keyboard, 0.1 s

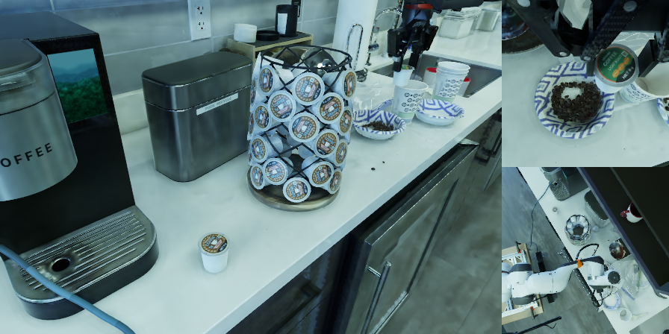R 397 244 864, 3 100 0, 90 -2 43, 50. Camera 426, 1 54 84, 100 -2 0

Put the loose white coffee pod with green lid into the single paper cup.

> d6 w5 x2
